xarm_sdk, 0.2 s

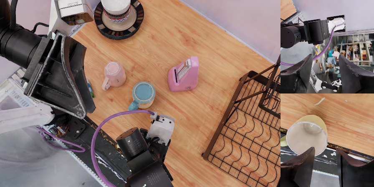R 123 -37 142, 35 12 -93, 35 -94 2, 36. L 118 109 467, 23 -96 -16, -24 -22 95, 47. Camera 132 2 763, 19 17 -97, 65 -76 0
right.set_servo_cartesian([123.5, -36.9, 142.0, 179.0, -21.7, 21.0])
right.set_gripper_position(356)
left.set_servo_cartesian([118.1, 108.5, 466.7, 99.8, -16.4, 10.6])
left.set_gripper_position(467)

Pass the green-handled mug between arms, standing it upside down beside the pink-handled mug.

right.set_servo_cartesian([123.5, -36.8, 141.8, 179.0, -21.7, 21.0])
right.set_gripper_position(362)
left.set_servo_cartesian([120.7, 97.8, 472.5, 97.1, -10.6, 8.2])
